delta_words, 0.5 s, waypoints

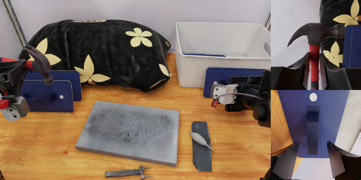R 368 477 540, -10 40 91, 1 -92 40, 65. L -306 313 449, 69 1 72, 1 100 -2, 22. Camera 549, -1 67 75, 100 2 0

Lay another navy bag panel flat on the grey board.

R right 0 tipaway 0 close 65 L right 0 tipaway 0 close 22
